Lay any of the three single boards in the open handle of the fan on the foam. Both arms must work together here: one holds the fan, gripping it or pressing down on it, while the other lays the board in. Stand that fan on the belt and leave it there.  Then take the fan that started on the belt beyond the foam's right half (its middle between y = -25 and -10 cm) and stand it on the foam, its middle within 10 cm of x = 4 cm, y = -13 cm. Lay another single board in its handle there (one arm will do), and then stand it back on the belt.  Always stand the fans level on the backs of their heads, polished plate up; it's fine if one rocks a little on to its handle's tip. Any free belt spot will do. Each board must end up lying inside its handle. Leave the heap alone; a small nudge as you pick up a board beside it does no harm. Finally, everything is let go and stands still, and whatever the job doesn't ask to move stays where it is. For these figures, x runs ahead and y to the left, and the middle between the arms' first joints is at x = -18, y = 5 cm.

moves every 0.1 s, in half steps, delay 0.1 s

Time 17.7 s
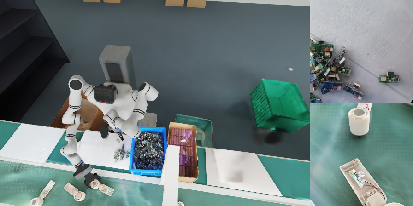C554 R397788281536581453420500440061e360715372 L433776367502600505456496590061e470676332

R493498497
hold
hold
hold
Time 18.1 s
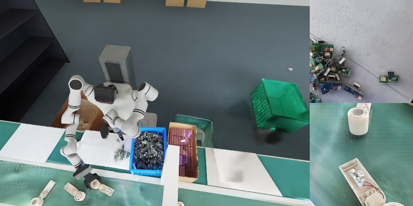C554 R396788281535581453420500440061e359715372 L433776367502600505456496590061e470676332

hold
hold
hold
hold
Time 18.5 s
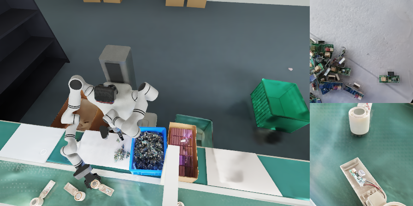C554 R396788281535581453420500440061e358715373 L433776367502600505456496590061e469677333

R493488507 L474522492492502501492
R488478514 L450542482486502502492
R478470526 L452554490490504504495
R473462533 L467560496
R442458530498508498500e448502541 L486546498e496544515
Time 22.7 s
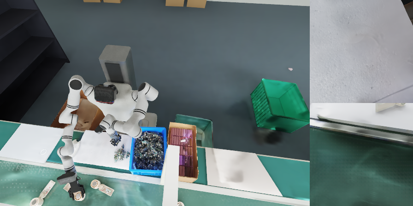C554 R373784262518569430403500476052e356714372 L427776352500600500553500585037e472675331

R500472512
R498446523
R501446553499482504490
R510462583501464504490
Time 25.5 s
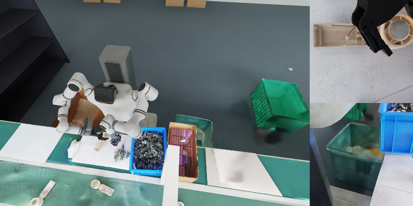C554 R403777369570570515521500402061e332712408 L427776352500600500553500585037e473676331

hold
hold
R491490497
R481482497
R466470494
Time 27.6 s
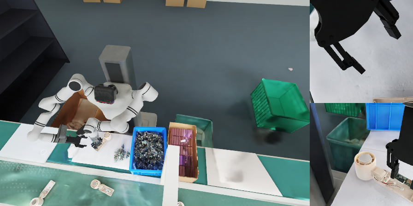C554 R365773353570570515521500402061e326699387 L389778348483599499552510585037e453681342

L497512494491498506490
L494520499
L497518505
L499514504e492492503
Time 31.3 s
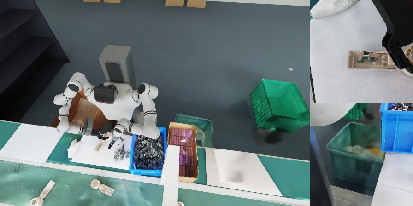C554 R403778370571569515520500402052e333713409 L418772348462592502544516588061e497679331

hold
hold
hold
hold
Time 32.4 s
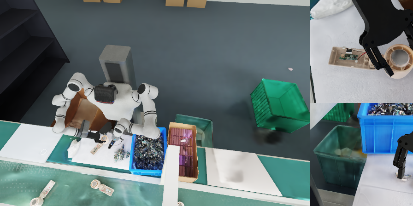C554 R399773355572570501501500400052e332712405 L418772348462592502544516588061e498680331

R457498378500546500490
R456498374498546500490
R458498375498546500490
R457498378498546500490
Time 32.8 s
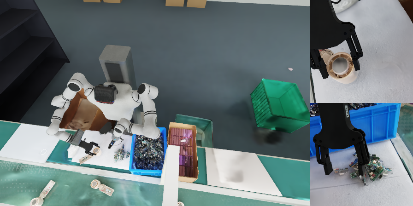C554 R389774329568570477467501406052e333712401 L418772348462592502544516588061e498680331

R459498377498544500490
R458496375498544498490
R460496373498544498490
R461504379498548500490e532512460
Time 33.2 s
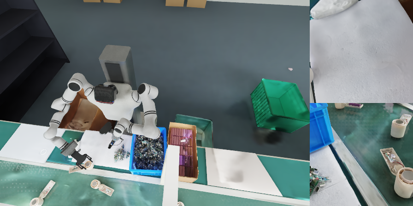C554 R379774304556570455437501422052e336713394 L418772348462592502544516588061e498680331

R464510382498550500490e538518463
R477534413498532500490
R485550438498512500490
R497546470
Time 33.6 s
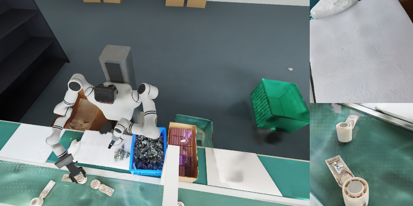C554 R372780287543570443421500439052e341714387 L418772348462592502544516588061e498680331

R507526485
R507512495
R501510504
R499510508502498502514
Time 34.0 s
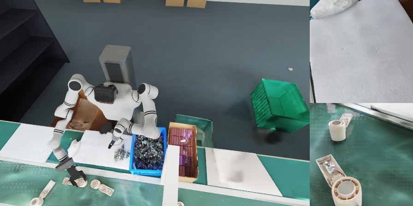C554 R372783283543568441420500440052e345714383 L418772348462592502544516588061e498680331

R499510508502498502511
R501510508502500502509
hold
hold
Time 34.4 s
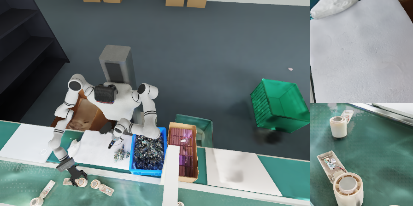C554 R372785284543570442420500440061e345715383 L418772348462592502544516588061e498680331

hold
hold
R491490508
R487480518
R475472531
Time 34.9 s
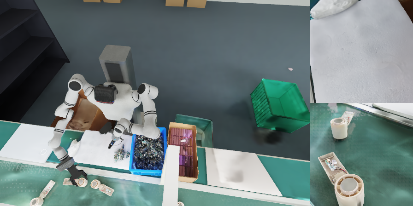C554 R372782285543569442420500440061e343715386 L418772348462592502544516588061e498680331

R468466538
R453462555
R443462569
R447470560
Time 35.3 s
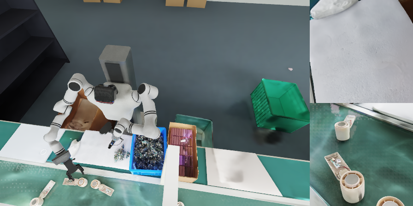C554 R364774295543569442420500440061e337714394 L418772348462592502544516588061e498680331

R461476545
R479486522
R491496508
hold
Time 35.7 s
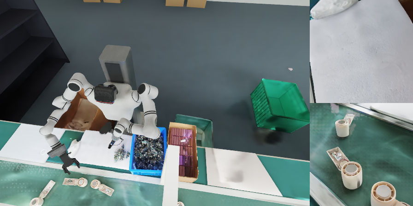C554 R360771301543569442420500440061e334713401 L418772348462592502544516588061e498680331

hold
hold
hold
hold
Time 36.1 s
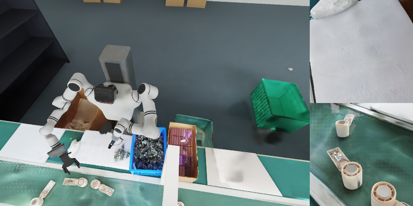C554 R360771301543569442420500440061e334713401 L418772348462592502544516588061e498680331

hold
hold
hold
hold
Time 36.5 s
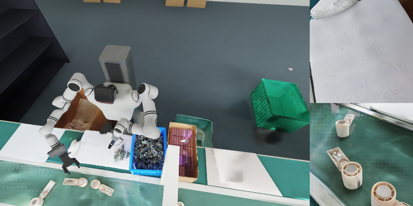C554 R360771301543569442420500440061e334713401 L418772348462592502544516588061e498680331

hold
hold
hold
hold
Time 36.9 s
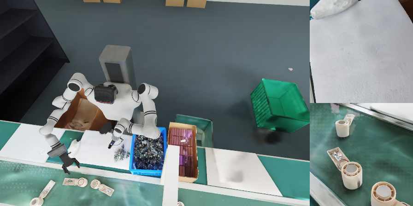C554 R360771301543569442420500440061e334713401 L418772348462592502544516588061e498680331

done
